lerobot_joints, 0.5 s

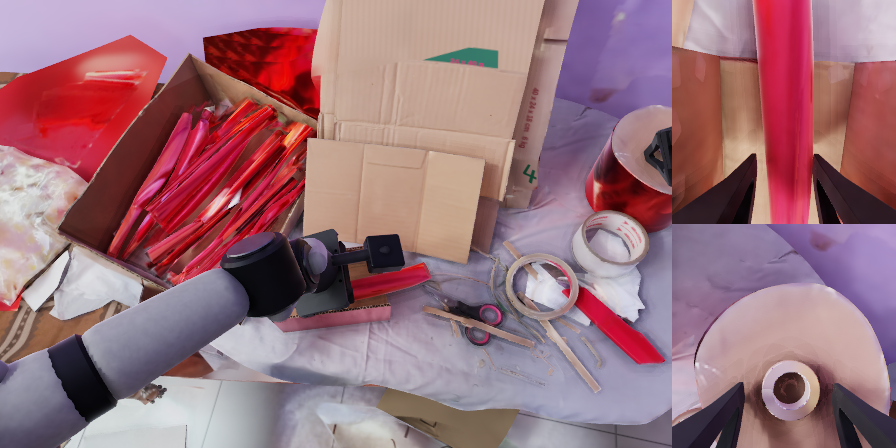R joints -39 25 -15 -59 9 48 -30, 632 -341 129, 52 8 -85, 31 -95 9, 56. L joints -38 31 -60 -90 0 48 -45, 458 82 30, 5 -21 -98, -97 -23 -1, 35. Camera 260 3 664, 42 13 -90, 8 -99 -10
{"right_j1.pos": -38.6, "right_j2.pos": 24.9, "right_j3.pos": -14.9, "right_j4.pos": -58.7, "right_j5.pos": 9.1, "right_j6.pos": 47.7, "right_j7.pos": -29.6, "right_grip.pos": 62, "left_j1.pos": -38.0, "left_j2.pos": 31.5, "left_j3.pos": -59.5, "left_j4.pos": -89.6, "left_j5.pos": 0.2, "left_j6.pos": 48.5, "left_j7.pos": -45.1, "left_grip.pos": 39}

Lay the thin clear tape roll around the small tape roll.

{"right_j1.pos": -41.0, "right_j2.pos": 33.4, "right_j3.pos": -23.0, "right_j4.pos": -69.8, "right_j5.pos": 11.2, "right_j6.pos": 52.2, "right_j7.pos": -35.6, "right_grip.pos": 29, "left_j1.pos": -43.1, "left_j2.pos": 37.0, "left_j3.pos": -59.6, "left_j4.pos": -97.5, "left_j5.pos": 4.2, "left_j6.pos": 52.3, "left_j7.pos": -47.8, "left_grip.pos": 41}
